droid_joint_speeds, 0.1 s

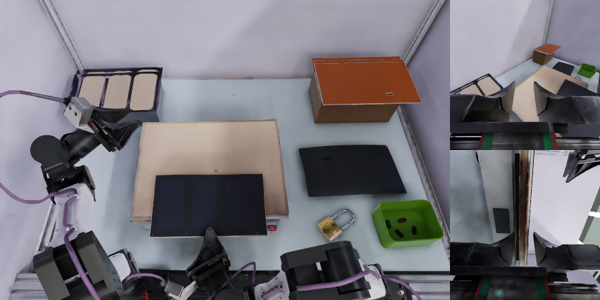R joints 101 122 46 73 70 -89, 96 97 119, 86 52 -1, -1 3 100, 42. L joints 28 66 36 52 71 -22, 317 289 312, 71 -69 14, -70 -71 0, 42. Camera -169 34 937, 54 3 -84, 4 -100 -2

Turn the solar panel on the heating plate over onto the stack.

[-0.01, 0.01, 0.01, 0.00, 0.00, 0.01, 0.52, 0.00, 0.00, 0.00, 0.00, 0.00, 0.00, 0.53]
